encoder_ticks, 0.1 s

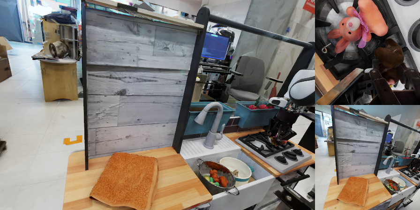R joints -45 72 21 -73 -32 140 -81, 622 -337 157, 0 0 -100, -93 37 0, 33. Camera 261 481 514, 84 -38 -38, -35 -92 15
1539,2865,2284,1216,1689,3636,1123,33

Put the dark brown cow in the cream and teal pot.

1534,2841,2288,1192,1690,3631,1126,0
